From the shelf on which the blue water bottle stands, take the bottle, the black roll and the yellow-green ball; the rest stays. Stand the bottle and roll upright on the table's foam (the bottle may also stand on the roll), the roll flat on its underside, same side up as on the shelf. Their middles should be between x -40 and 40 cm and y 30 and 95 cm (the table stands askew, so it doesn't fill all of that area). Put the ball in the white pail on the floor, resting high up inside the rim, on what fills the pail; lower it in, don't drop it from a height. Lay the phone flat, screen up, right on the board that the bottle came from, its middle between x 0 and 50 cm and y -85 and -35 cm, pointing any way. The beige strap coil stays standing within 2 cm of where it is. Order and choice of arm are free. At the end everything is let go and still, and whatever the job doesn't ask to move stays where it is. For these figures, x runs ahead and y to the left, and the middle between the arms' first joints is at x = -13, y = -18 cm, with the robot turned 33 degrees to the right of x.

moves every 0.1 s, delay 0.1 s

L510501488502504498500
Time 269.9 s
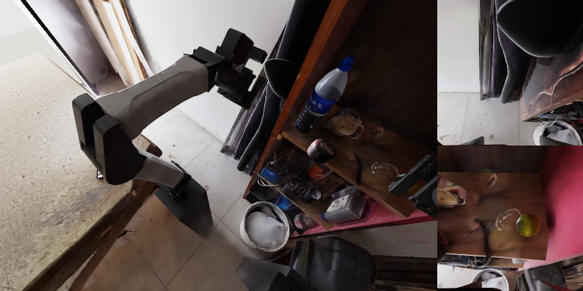C558 R616601279550567555575498434074 L521604361547569554576500435073

L520503476503507496500
L532508457505513493500
L536520443504515494500
L539530438503515495500
L539532438504514495500
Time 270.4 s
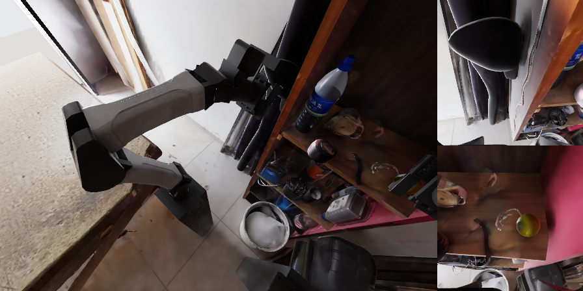C558 R616601279550567555575498434074 L533599350564556552564499423073

L537537442505511494500
L536542445506509494500
L535551451506506494500
L534559456506504494500
L534568473505501499500
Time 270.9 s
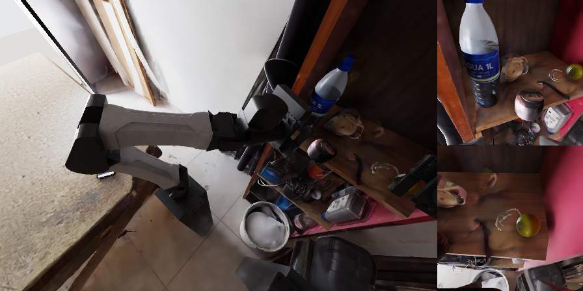C558 R616601279550567555575498434074 L559603322588528538540496409073

L533572487504499504500
L528563503503497507500
L522554509502497509500
L509538508502498509500
L504520506502499505500
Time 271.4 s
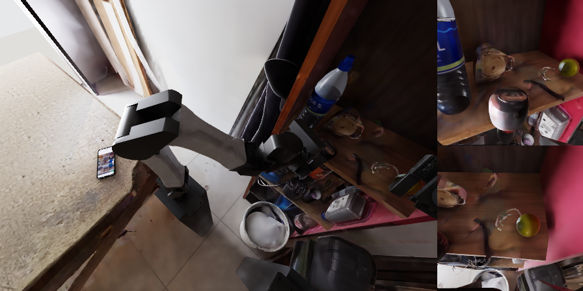C558 R616601279550567555575498434074 L575622316590524537538498408073

L501506505
L501506505
L499509504501499503500
L499509504501499503500
L499508504501499503500
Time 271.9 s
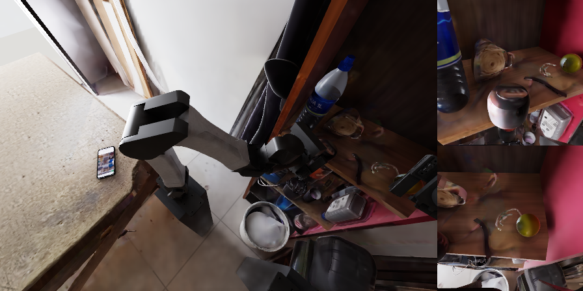C558 R616601279550567555575498434074 L576623317590524537538499408073

L499507503
L500504502
L500502501
hold
hold
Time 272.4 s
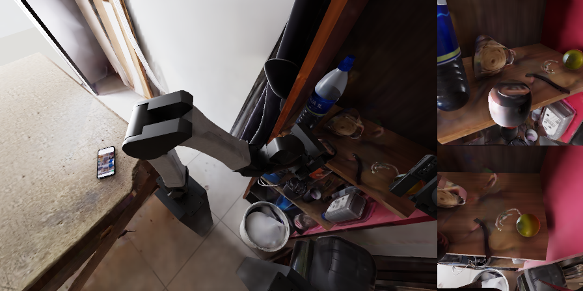C558 R616601279550567555575498434074 L576624317589526537539500408073

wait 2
L509501505
L518501509
L525502511
L527503510
L528502508
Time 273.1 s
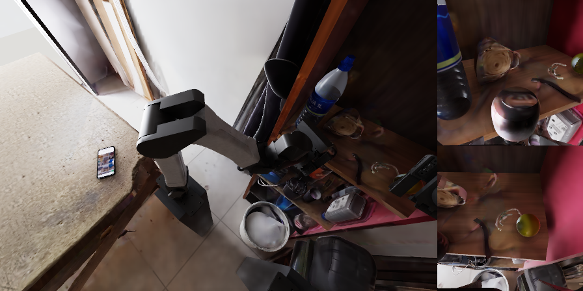C558 R616601279550567555575498434074 L580625321588526540541501409073

L528501507499503500500
L518501502499503500500
L508502499
L502503497
L502503497
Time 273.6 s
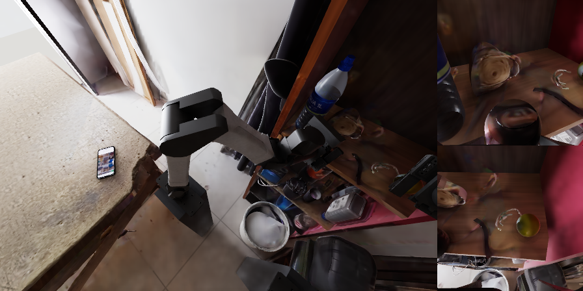C558 R616601279550567555575498434074 L589625325588526540541500409073

L502503497
L501503498
L500502498
hold
hold
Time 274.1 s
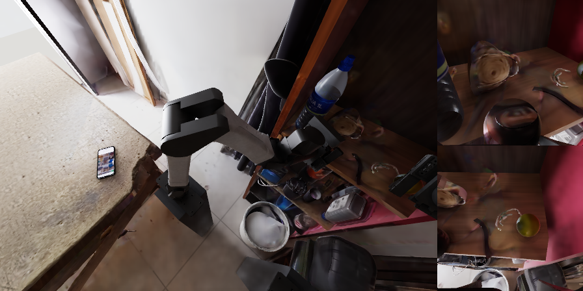C558 R616601279550567555575498434074 L589625325588526539540500408073

hold
hold
L500500499500500500493
L500500499500500500493
L500501499500500500485
L500500499500500500493
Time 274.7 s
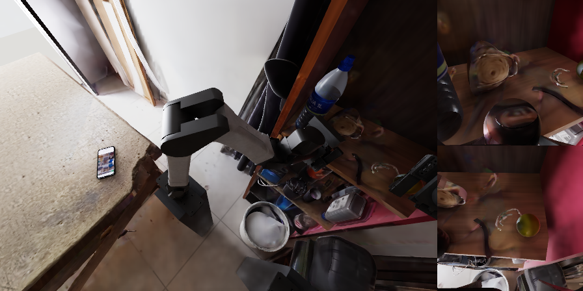C558 R616601279550567555575498434074 L589625324588526539540500408071

L500501499500500500485
L500500499500500500493
L500500499500500500493
L500500499500500500493
hold
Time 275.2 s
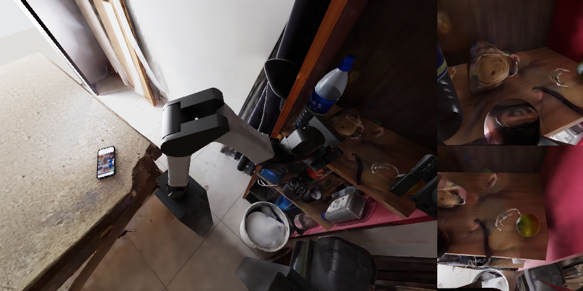C558 R616601279550567555575498434074 L589625325588526539540500408069

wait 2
L489489496
L478478491
L455472484500501500490
L438468477500502497490
L427465484500507496490
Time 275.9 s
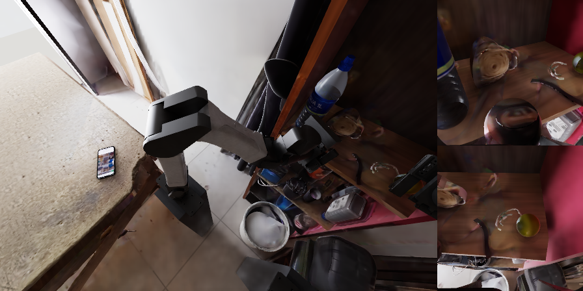C558 R616601279550567555575498434074 L581623321588531537538502408069

L423465494500510496490
L424468509500512497490
L426470520500512497490
L437475534500505497490
L447478541501500496490
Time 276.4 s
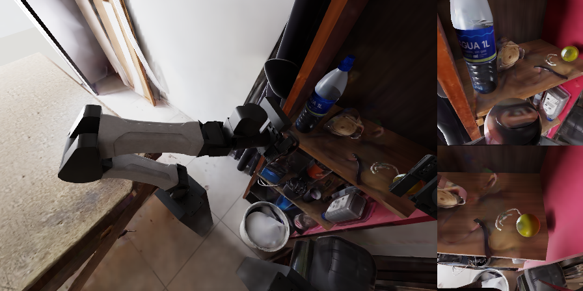C558 R616601279550567555575498434074 L548611326589532531533500406069

L454486548501493497490
L456488553502488498490
L455488555503484497490
L453488557503481497490
L451490558504479497490
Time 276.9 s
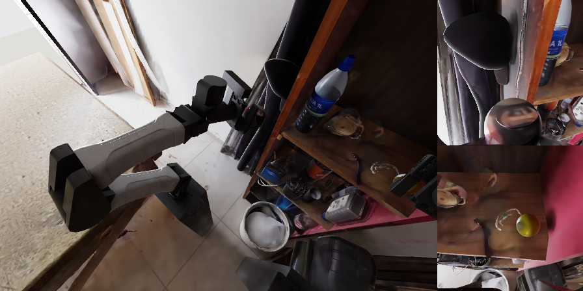C558 R616601279550567555575498434074 L526609351580533550554498416069

L451493559504478498490
L448495558505477498490
L444497556504476498490
L439500553504475498490
L436504549504474499490
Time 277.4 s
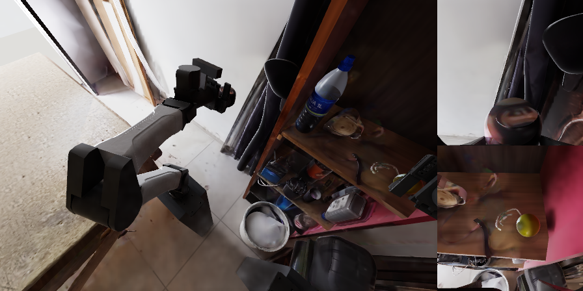C558 R616601279550567555575498434074 L502612376556532576581498441069

L432508543504474499490
L428513538503473500490
L423520531501472500490
L421526525500472499490
L419530518500472499490
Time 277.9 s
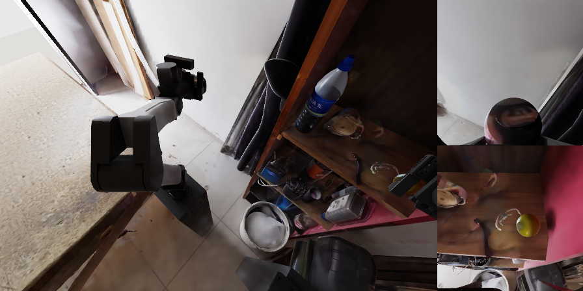C558 R616601279550567555575498434074 L477615394530528591595501469069

L419532513499471498490
L418533505499471498490
L417531500499471498490
L417529490499471498490
L417528483499472498490
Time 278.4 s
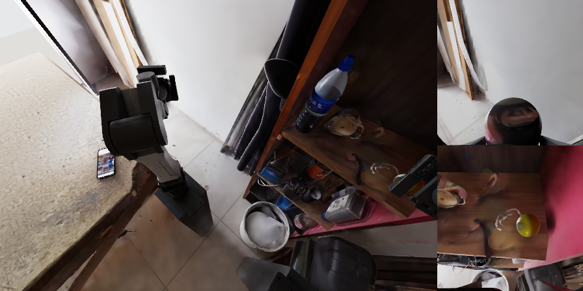C558 R616601279550567555575498434074 L443626402494526596600501506069

L419525475501473499490
L421525468500474499490
L426526460500475498490
L429525456500476498490
L431524453500477498490
